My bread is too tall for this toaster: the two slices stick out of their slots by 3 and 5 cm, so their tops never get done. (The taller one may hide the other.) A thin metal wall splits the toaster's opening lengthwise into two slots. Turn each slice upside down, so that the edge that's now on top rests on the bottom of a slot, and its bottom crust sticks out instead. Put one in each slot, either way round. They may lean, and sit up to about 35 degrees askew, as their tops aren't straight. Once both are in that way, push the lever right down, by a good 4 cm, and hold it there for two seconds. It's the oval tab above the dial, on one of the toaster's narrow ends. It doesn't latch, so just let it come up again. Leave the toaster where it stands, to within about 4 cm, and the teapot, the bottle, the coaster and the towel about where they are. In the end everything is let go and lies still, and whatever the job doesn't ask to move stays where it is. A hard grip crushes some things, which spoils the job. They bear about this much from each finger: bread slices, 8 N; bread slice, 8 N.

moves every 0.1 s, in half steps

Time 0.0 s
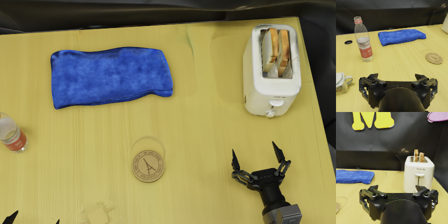C569 R552765335479524595598500522103e580743172 L422767287516559579598498481104e447729148

R503492506498502500460
R507484511494502499460
R515460526492506499460e545514540
R522446535490508499460e557524560
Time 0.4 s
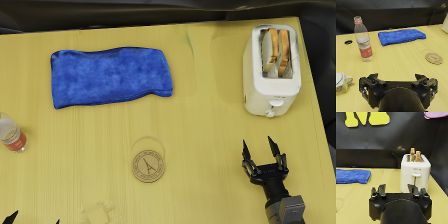C569 R556763338483531594598501518057e586745179 L422767287516559579598498481104e447729148

R518428549486506496472
R526422560482510498484
R530414577484512498500e719460705
R528434580479510491500e731406735
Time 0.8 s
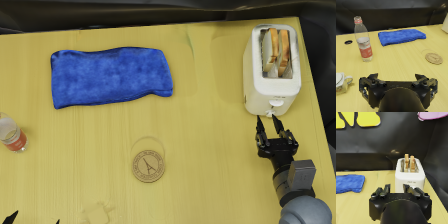C569 R559750349488542590599505511035e607745205 L422767287516559579598498481104e447729148

R532452591477510491500e669398732
R543464605477512489500e611400713
R545478613481512489500e557418677
R536486610489510492500
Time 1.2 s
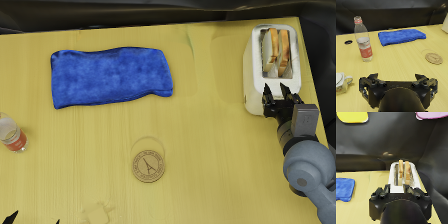C569 R565745368496555584600501504035e627729242 L422767287516559579598498481104e447729148

R522504594488508498500
R520502589488508498500e499450595
R520502575490508497500e500450579
R522498563492506497500
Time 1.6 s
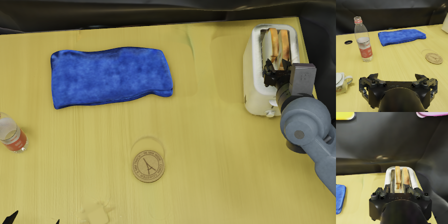C569 R568746384501561579600500499035e626722260 L422767287516559579598498481104e447729148

R513502542494504499500
R508502529
R502504512e508474515
R501502504e511476510
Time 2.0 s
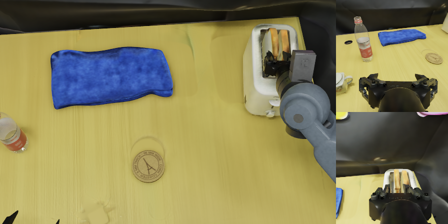C569 R569746389502563578600500498035e625719264 L422767287516559579598498481104e447729148

R506498503
hold
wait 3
R502508518498500500495
R503514537498500500495
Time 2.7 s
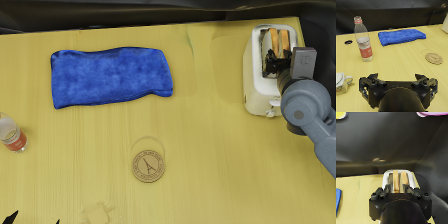C569 R570746390502563578600500498033e626718265 L422767287516559579598498481104e447729148

R503526553500502500495
R504534559500502500495e491474535
R502532545498500500495e502464531
R512520530500500498495
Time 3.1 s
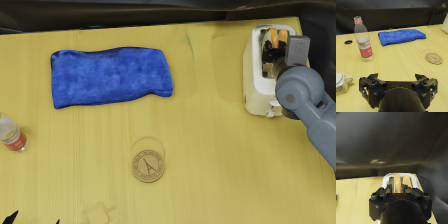C569 R569752400502563577600500498027e623714272 L422767287516559579598498481104e447729148

R508510515500502500495
R504506503498502500495e501490504
R496500501500500500495e503490504
R500498502502500498495
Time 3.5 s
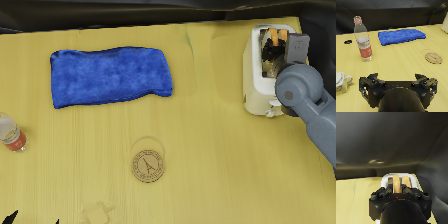C569 R570754402502563577600500497021e623713273 L422767287516559579598498481104e447729148

R500500500500500500495
R500500498500500500495
R500498500500500500495
R500498500500500500495
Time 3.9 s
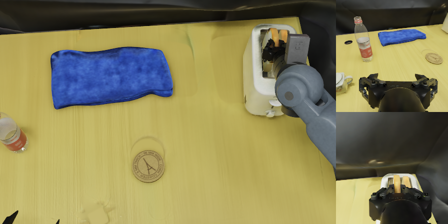C569 R570754402502563577600500497015e623713273 L422767287516559579598498481104e447729148

R500500500500500500495
hold
hold
hold
R500490500
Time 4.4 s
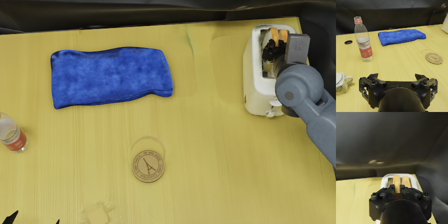C569 R571753402502563577600500497012e623712273 L422767287516559579598498481104e447729148

R500480500
R498450500e513462512
R498424502e516448516
R501400504
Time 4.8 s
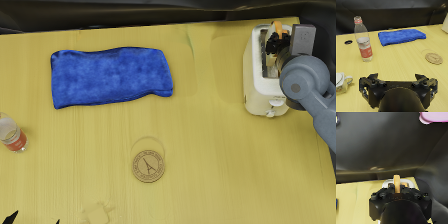C569 R571743402503564577600500497012e625706275 L422767287516559579598498481104e447729148

R498398502
R498416502
R497434504e511452512
R496470501e511462506
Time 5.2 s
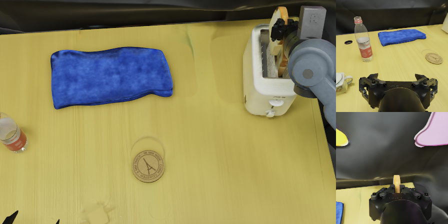C569 R570728402502564577600500497012e626699278 L422767287516559579598498481104e447729148

R502486502
hold
hold
hold
hold
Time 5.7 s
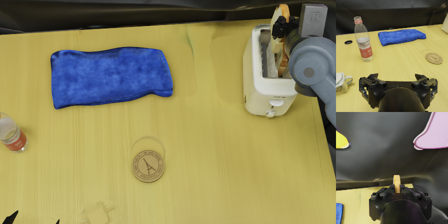C569 R570727402502563577600500497012e626697278 L422767287516559579598498481104e447729148

R496492497503500506500 L509492511500502500460
R490484497506502515500 L517484524502502500460
R477474489512504528500 L536462551504504501460e441512522
R460470481517506539500e529490466 L549448569504508499462e352464519
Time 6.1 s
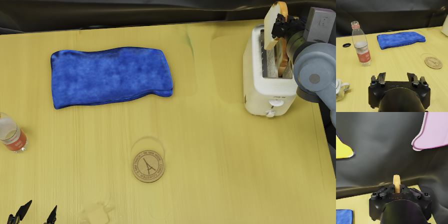C569 R566723401495557582599516495012e629698274 L426762294517558580598498480057e436729152

R447476473518506543500e527496463 L565434587506512499474
R439478470518504543500 L571438590502512500486
R434484465518504545500 L578434595502514500500e290420637
R438484465518506545500 L576430599504514503500e337442664
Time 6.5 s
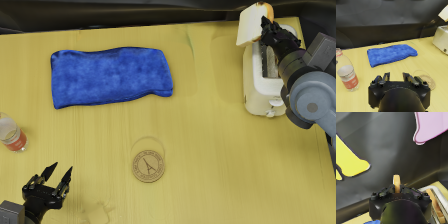C569 R554717396483541590587548495012e633701267 L441748314524556579596496473037e393714172

R434486465518506545500 L571428600506512503500
R436484467520504545500 L567426604508510501500
R432484467520504545500 L569428602510510503500e432438677
R434486467518506547500e472572486 L567428600513510506500e470482663
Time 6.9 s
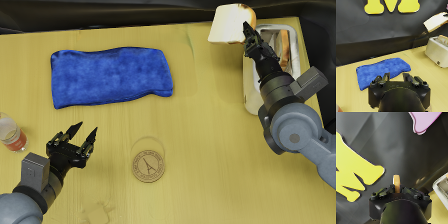C569 R541712391477519595566575500012e631710263 L456735334530552580594499465037e377708207

R434484467518504545500e463578489 L573440588524510517500e508534638
R440486468516504543500 L592444581533512523500e525548630
R457492478512504530500 L605460556542512530500
R470494486507502521500 L603472544552510537500
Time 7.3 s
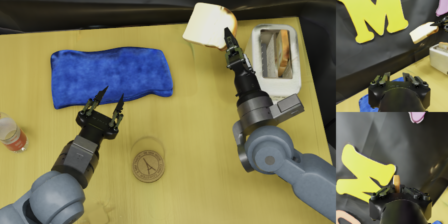C569 R530709386478503597544589508012e624723262 L473724350527533591589529463037e382717232

R487498494503500510500e476540487 L613488529549514539500
R494500497e480534485 L607488532549512539500e545524585
L604490534551510539500e547514589
L604492536551510541500
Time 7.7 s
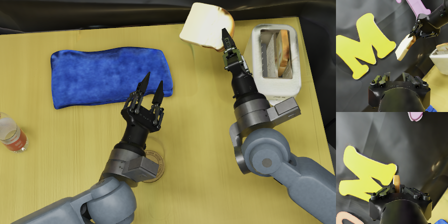C569 R529708385477502597541591508012e621728260 L496720357529503596572565476037e392724249

L597494541549510543500
Re489518492 L588490548549510541500
Re487520492 L568492553544508534500
L549496553536504529500e538496549
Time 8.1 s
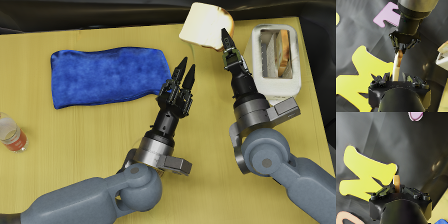C569 R529708385477502597541591508012e620729259 L513716366538479590550587499037e402724264

L524496544523502521500e526498530
L512500534512502514500
L502498518507500505500
Re491514495 L501502506
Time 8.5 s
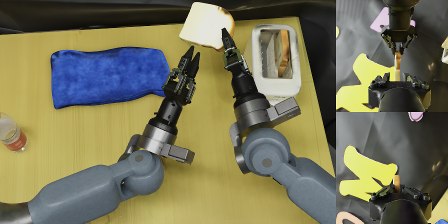C569 R529708385477501597541591508012e620730259 L515716371541474588543590506037e405723268

Re491512495
hold
hold
hold
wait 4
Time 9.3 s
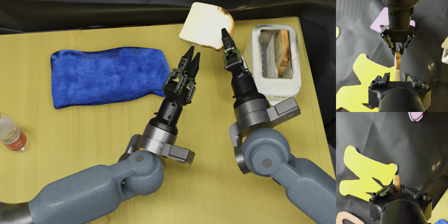C569 R529708385477501597541591508012e619731259 L516716371541474587543590507037e405723268

hold
L508498513500500500495
L515496526500500500495
L518490543500500502495
L517484555500498502495
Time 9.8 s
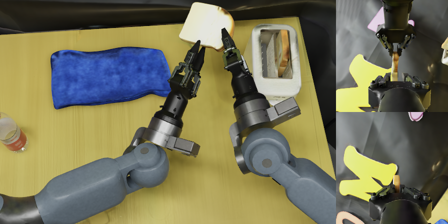C569 R529708385477501597541591508012e619731259 L519716375542475587543590506032e408723271

L512482548500498500495e530506520
L509488536500498500495e523508511
L501498520500498500495
L499500506500500500495
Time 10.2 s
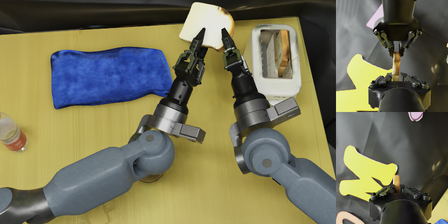C569 R529708385477501597541591508012e619731259 L521714383541475588543590506025e413724274

L498498502500500500495
L498498502500500500495
L498498502500500500495
L498498502500500500495
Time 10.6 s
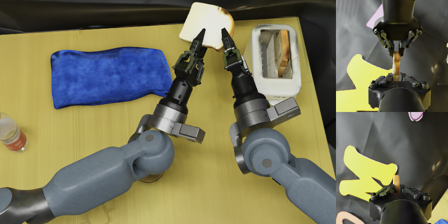C569 R529708385477501597541591508012e619731259 L521714383541475588543590506019e413724274

L498498502500500500495
L498498502500500500495
L500498500500500500495
L500498500500500500495
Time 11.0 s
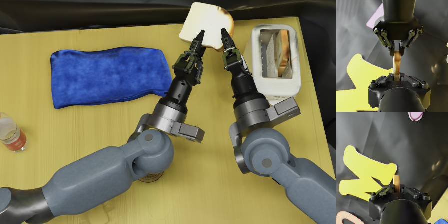C569 R529708385477502597541591508012e619731259 L521714383541475588543590506013e413724274

hold
hold
hold
hold
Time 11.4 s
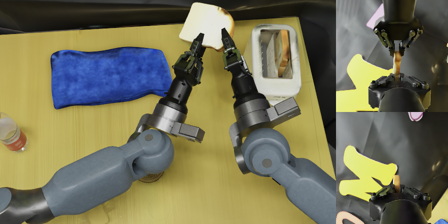C569 R529708385477502597541591508012e619731259 L521714383541475588543590506011e413724274

R500500500500500500525
R500500500500500500525
R500500500500500500518
R500500500500500500505
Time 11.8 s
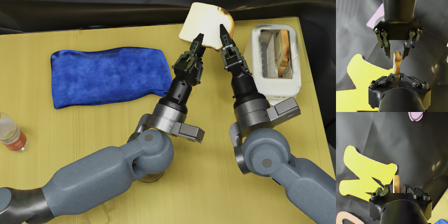C569 R529708385477502597541591508036e619731258 L521714383541475588543590506011e413724274

hold
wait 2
R504500482
R509500465
R512502437
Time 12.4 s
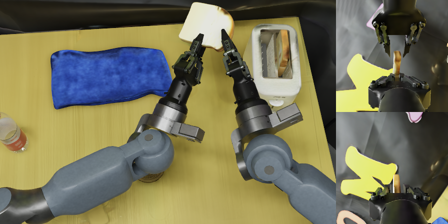C569 R530708380478501597541591508036e621731255 L521714383541475588543590506011e413724274

R513504417e523508434
R506504426e512516437 L500500500495502489500
R501508444 L500500500490504481500
R502504472 L502502498483510461500
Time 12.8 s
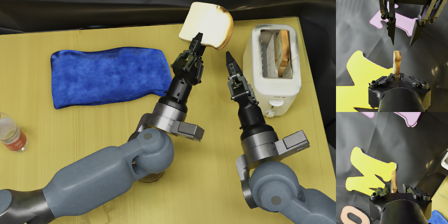C569 R532709367477501597541591508036e624732245 L521713383541475588553585500011e414727272

R501504490 L502504498477516444500
Re487518488 L498504500471518432500e528566453
Re484522486 L496506501464520423500e535572446
L496508499463520418500
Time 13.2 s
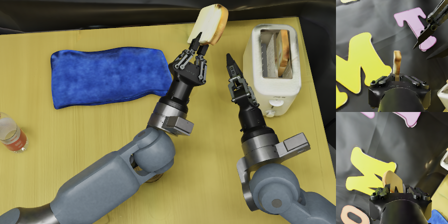C569 R532709367477501597541591508036e623734243 L522713383540474588586543474011e419738264

L496506499464520419500
L498504500464522419500
L496504499464520419500
Re485518490 L496504499464520419500e555550451
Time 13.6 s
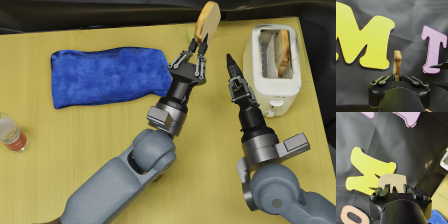C569 R532709367477501597542591508036e623734243 L523713382538473588587477456011e428748256

Re483520490 L498506500464522419500e559546451
L494506501464520419500
L494506501464520421500
L498506500462520420500
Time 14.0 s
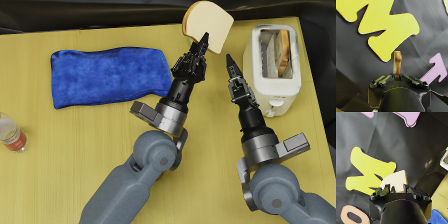C569 R532709367477501597541591508036e621736242 L523712382537475589546422458011e439755248

L496506501462520420500
L498502498464522419500e535514476
L496504499464520419500e529510480
L498504502469518431500
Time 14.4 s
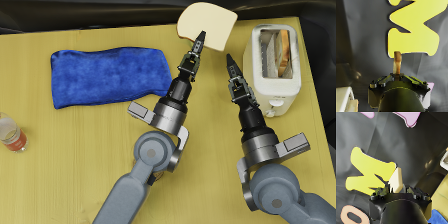C569 R532709367477501597541591508036e621736242 L523712382537477590486403480011e448758243

L502504498474516440500
Re490510497 L496504499482510457500
Re490510497 L498506500488506472500e483498504
L498504500494502487500e470494512
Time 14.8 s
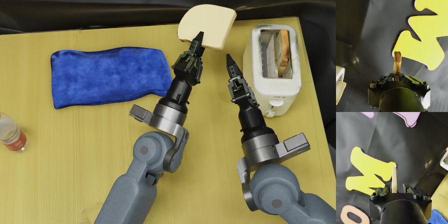C569 R532709367477501597541591508036e620737241 L522712382536477590457410494011e452760241

L504502499
L504502499
hold
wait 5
R489500519500502500495
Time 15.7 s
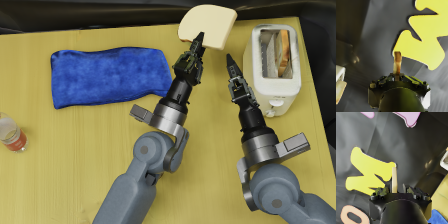C569 R532709367478501597541591508035e619738242 L522712382537477590457410494011e450759241

R481502538502502500495
R476504559502502500495
R477506570500502500495
R484504558500502500495
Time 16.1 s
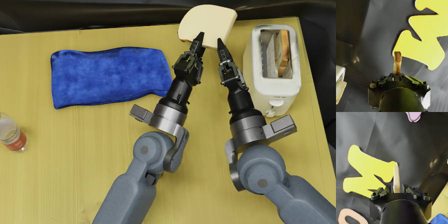C569 R527709378479500598541591509029e612741250 L522712382537477590457410494011e450759241

R492504541500500498495
R497504522500500498495
R499502508498500500495e490506503
R498502502498500500495e490508499
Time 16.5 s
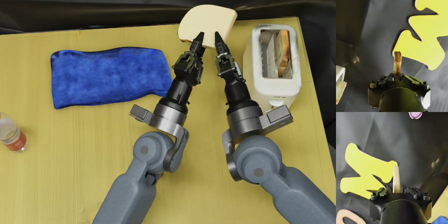C569 R526710382478501598542591508023e609742253 L522712382537477590457410494011e450759241

R502500500500500500495
R500502500500500500495
R500500500500500500495
R502500500500500500495
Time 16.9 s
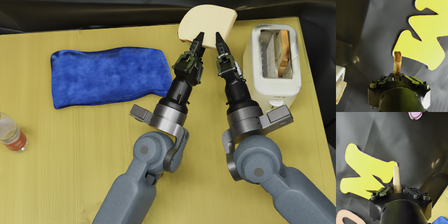C569 R526710382479501598542591508018e609743253 L522712382537477590457410494011e450759241

R502500500500500500495
R500500500500500500495
R500500500500500500495
hold
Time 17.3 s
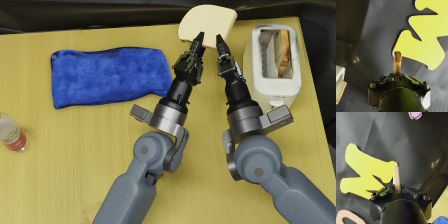C569 R526710382479501598542591508013e609743253 L522712382537477590457410494011e450759241

hold
hold
hold
L500500500500500500525
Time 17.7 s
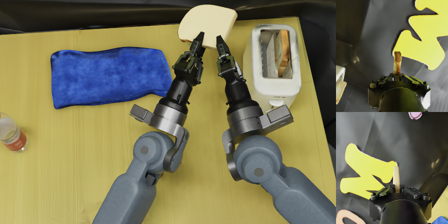C569 R526710382479501598542591508011e609743253 L523712382537477590457410494011e450759241

L500500500500500500525
L500500500500500500518
L500500500500500500505
hold
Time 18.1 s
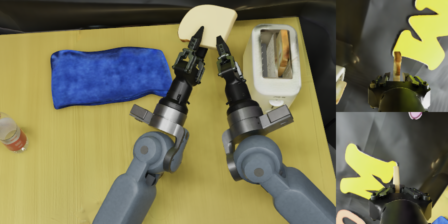C569 R526710382479501598542591508011e609743253 L523712382537477590457410494035e450759241

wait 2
L495504489
L491506477
L482512457e445500474
L475512442e430498466
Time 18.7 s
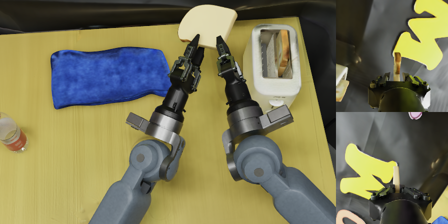C569 R526710382479501598542591508011e609743253 L520713378536477590457410494035e445760239

R504502503 L483510449
R506502503499500496500 L493504461
R519506507494498485500 L496500481e470494496
R529504510491496479500 L499498494e470490510
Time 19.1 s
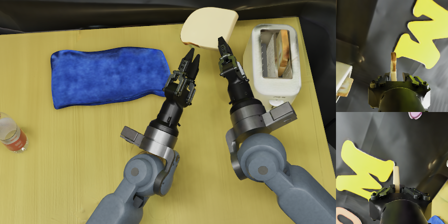C569 R528712383477506597548588505011e612740254 L517716370537478590458410495035e437759233

R544498516488496468500 L502494498
R550500517487494462500 L503496496
R560498520485494458500 L502498498
R564506523484494455500 Le480492513
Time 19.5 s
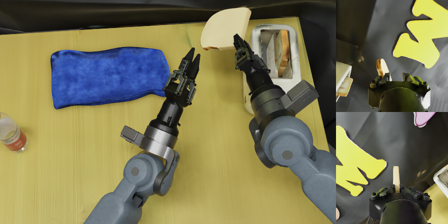C569 R539715385477525594571571499011e621728259 L517716370537477590457410495035e435758235

R565502525484494455500e527450528 Le476490515
R565508525482496457500e518454529
R565506525484496457500
R565506525484494455500
